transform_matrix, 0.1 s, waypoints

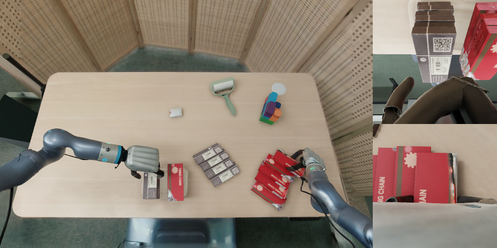R 384 -466 26, 8 57 -82, 76 -56 -31, 57, tips -20 90 123, -37 135 138, -41 83 88, -49 72 69, -62 80 53. L 304 110 163, -57 -3 -82, 4 -100 0, 55, tips 16 84 125, 32 130 140, 31 77 82, 45 70 68, 61 81 61. Camera 223 -27 897, 36 1 -93, 2 -100 0
right matrix: 0.639 0.765 0.085 0.384 0.601 -0.564 0.567 -0.466 0.481 -0.311 -0.820 0.026; gripper: 0.057; thumb: -0.020 0.090 0.123; index: -0.037 0.135 0.138; middle: -0.041 0.083 0.088; ring: -0.049 0.072 0.069; little: -0.062 0.080 0.053
left matrix: 0.818 0.039 -0.574 0.304 0.029 -0.999 -0.026 0.110 -0.575 0.005 -0.818 0.163; gripper: 0.055; thumb: 0.016 0.084 0.125; index: 0.032 0.130 0.140; middle: 0.031 0.077 0.082; ring: 0.045 0.070 0.068; little: 0.061 0.081 0.061

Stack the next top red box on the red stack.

right matrix: 0.638 0.765 0.083 0.387 0.603 -0.564 0.564 -0.470 0.478 -0.310 -0.822 0.040; gripper: 0.028; ring: -0.049 0.072 0.068
left matrix: 0.818 0.035 -0.575 0.304 0.028 -0.999 -0.022 0.110 -0.575 0.002 -0.818 0.163; gripper: 0.062; thumb: 0.016 0.085 0.125; index: 0.032 0.129 0.140
